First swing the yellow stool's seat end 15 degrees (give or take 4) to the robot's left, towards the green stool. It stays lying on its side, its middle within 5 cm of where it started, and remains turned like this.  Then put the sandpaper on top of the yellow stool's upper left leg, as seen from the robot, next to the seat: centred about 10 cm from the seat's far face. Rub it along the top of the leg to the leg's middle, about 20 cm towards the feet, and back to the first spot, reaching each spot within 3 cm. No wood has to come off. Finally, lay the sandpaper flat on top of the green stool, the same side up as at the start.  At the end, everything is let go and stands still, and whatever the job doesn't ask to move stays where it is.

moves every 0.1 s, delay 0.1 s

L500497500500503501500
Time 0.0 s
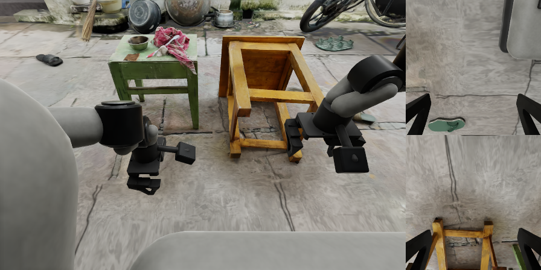C546 R564594322501600502400501501089e624531262 L471615320499600499502499400089e417527266

R498500498 L501493501501507501500
R498500498 L501479501502519503500
R499500498 L500468501503530505500
L500457502505537507500e507458471
R499500498 L499454503505540508500e508459467
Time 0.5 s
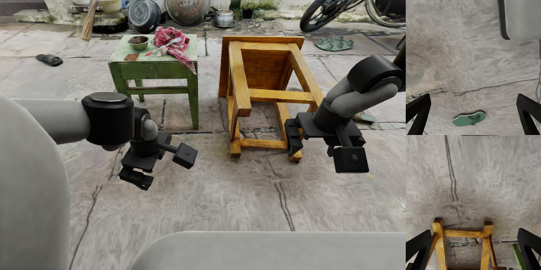C546 R564594322501600502400501501089e624531262 L472607319494600502471500404089e418520261

L496453506506538508500
L495455509507535508500
L496473502503522505500
L498485501502511503500
L499495500501505501500
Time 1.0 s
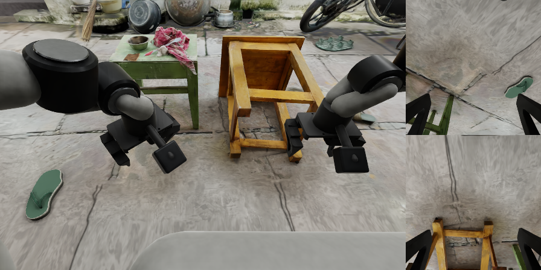C546 R564594322501600502400501501089e624531262 L471589320488598514426500433089e420508249

Le504495498
Le504495499
L501498502
L506497503
L505499501
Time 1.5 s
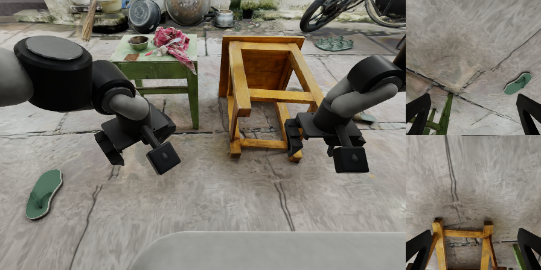C546 R564594322501600502400501501089e624531262 L469589320486598514425499434089e421506247

L503500500
hold
hold
B504503496
B507506492
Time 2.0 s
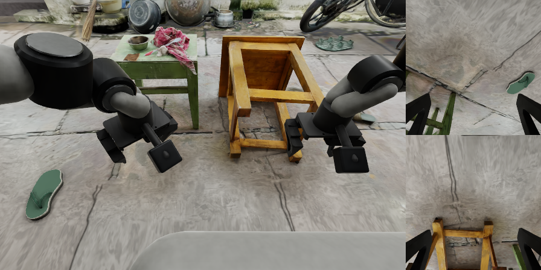C546 R564594322501600502400501501089e624531262 L470588321487598515424500435089e421506248

B511509489
B514512488
B515513487
B516513487
B516513487
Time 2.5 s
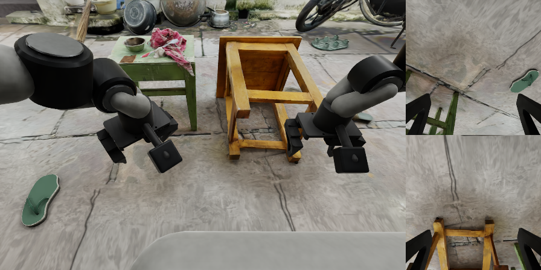C546 R564594322501600502400501501089e624531262 L470588321487598515424500435089e421506248

B515512487
B515512487
B515513487
B515513488
B515513488
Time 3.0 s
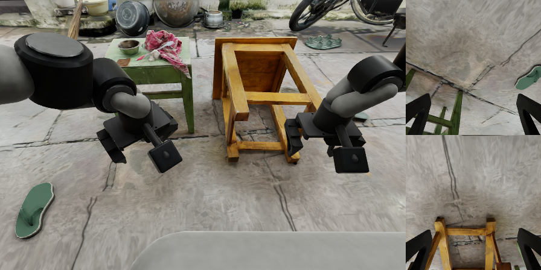C546 R564594322501600502400501501089e624531262 L470588321487598515424500435089e421506248

B515513488
B515513487
B516513487
B516513487
B516513487
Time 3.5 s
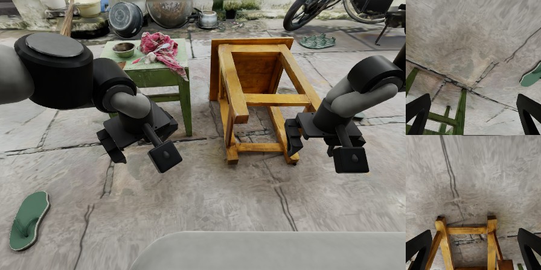C546 R564594322501600502400501501089e624531262 L470588321487598515424500435089e421506248

B515513487
B515512487
B515512487
B515512487
B515513487
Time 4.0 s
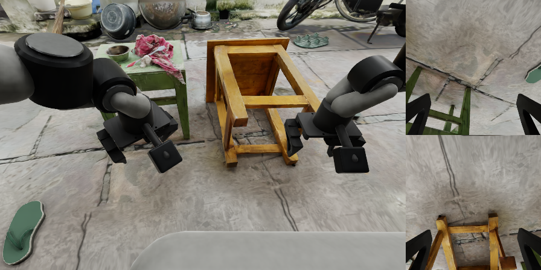C546 R564594322501600502400501501089e624531262 L470588321487598515424500435089e421506248

B515513487
B515513487
B515513488
B515513488
B515513488
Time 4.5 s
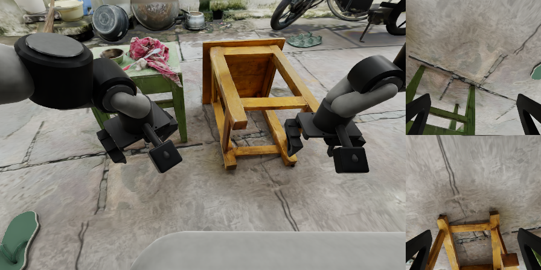C546 R564594322501600502400501501089e624531262 L470588321487598515424500435089e421506248

B515513487
B516513487
B516513487
B515513487
B515513487
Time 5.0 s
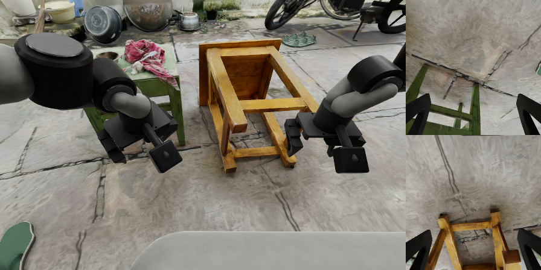C546 R564594322501600502400501501089e624531262 L470588321487598515424500435089e421506248

B515513487
B515513487
B515513487
B515513487
B515513487
